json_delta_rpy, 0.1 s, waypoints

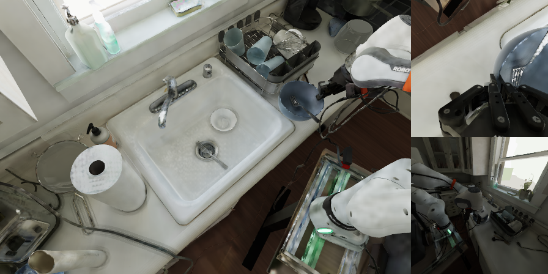R 249 -319 144, 21 4 -98, 72 67 18, 3. Camera 335 373 835, 24 -39 -89, -84 -55 1

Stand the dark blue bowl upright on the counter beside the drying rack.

{"arm": {"position": {"x": -20.0, "y": -60.8, "z": -35.0}, "rotation": {"roll": 0.8, "pitch": 1.8, "yaw": 0.1}, "grip": 0.00}}
